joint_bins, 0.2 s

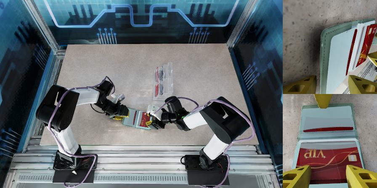R joints 35 95 22 29 -33 -29, 215 -39 26, 17 80 -58, 98 -21 1, 41. L joints -22 103 48 -27 44 -18, 229 87 25, -18 -67 -72, -6 -72 69, 38. Camera -169 -12 933, 51 1 -86, 1 -100 -1

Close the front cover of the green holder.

128 128 128 128 128 128 114 127 127 127 128 126 127 105
